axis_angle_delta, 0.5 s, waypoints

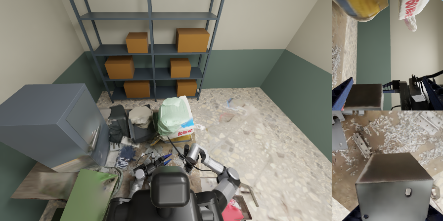R 305 -231 154, 0 1 -100, 77 -63 -1, 64. L 388 -69 203, 53 -85 0, 0 0 100, 103. Camera -60 0 1253, 69 -4 -72, -5 -100 1

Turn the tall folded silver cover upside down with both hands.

right position: 9.0 6.8 5.8; rotation: -0.02 -0.02 -1.00 17.3; gripper: 5.1
left position: 0.0 0.0 0.0; rotation: -0.07 -0.91 0.41 0.1
